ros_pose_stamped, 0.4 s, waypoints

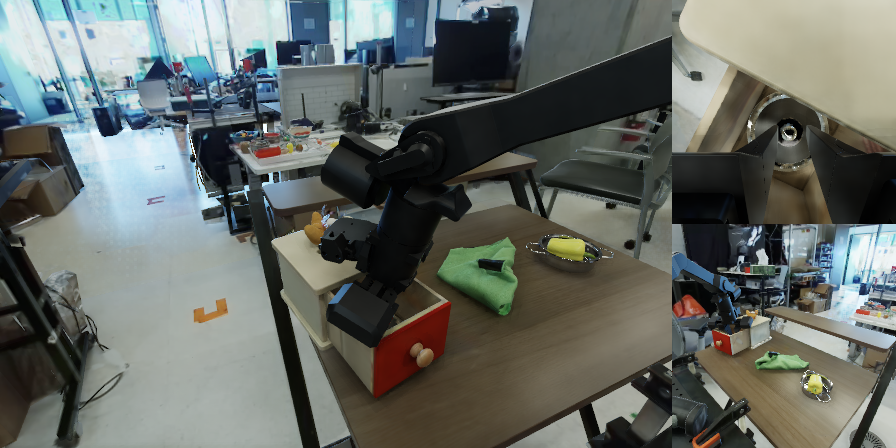R 498 294 61, 26 13 -96, 62 -78 7, 25. Camera 199 450 365, 84 -30 -46, -36 -93 -4
pose: {position: {x: 0.4979, y: 0.2944, z: 0.0609}, orientation: {x: -0.932, y: -0.331, z: -0.147, w: 0.016}}
gripper: {position: 0.0255}

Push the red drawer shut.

pose: {position: {x: 0.4914, y: 0.2930, z: 0.0827}, orientation: {x: -0.932, y: -0.329, z: -0.148, w: 0.016}}
gripper: {position: 0.0264}
